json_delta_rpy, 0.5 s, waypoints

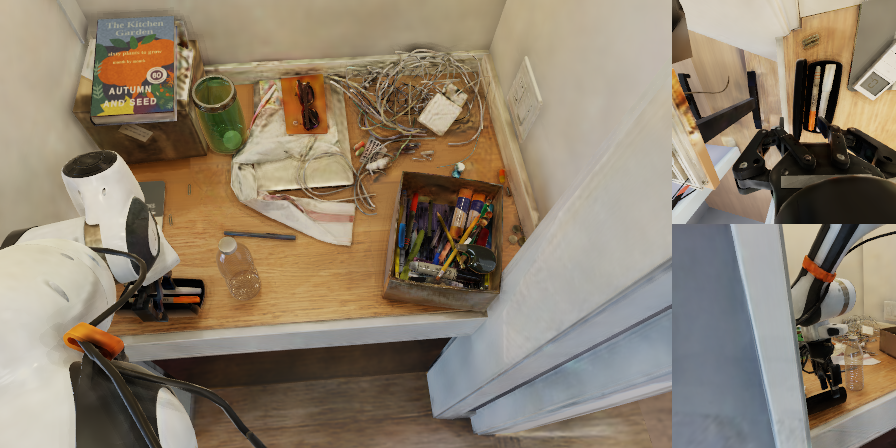R 524 205 67, -22 -2 -97, 97 2 -22, 62. Camera 235 -110 943, 46 1 -89, 1 -100 0

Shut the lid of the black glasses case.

{"arm": {"position": {"x": 57.9, "y": 7.9, "z": -4.9}, "rotation": {"roll": 1.3, "pitch": -10.3, "yaw": -1.0}, "grip": 0.70}}
